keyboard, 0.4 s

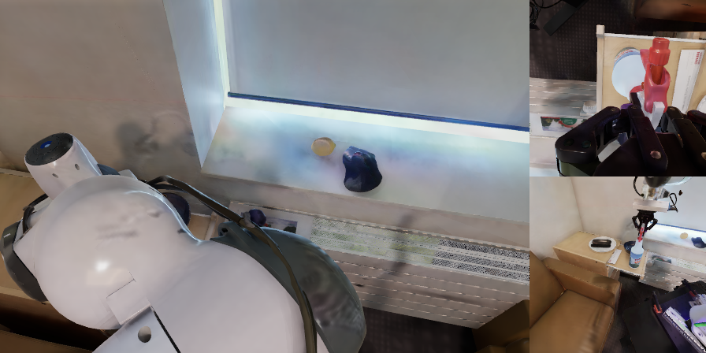R -307 734 364, -1 100 4, -98 -2 17, 18. Camera 988, 0 79 61, 100 0 0

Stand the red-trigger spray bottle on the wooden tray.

> f3 x17
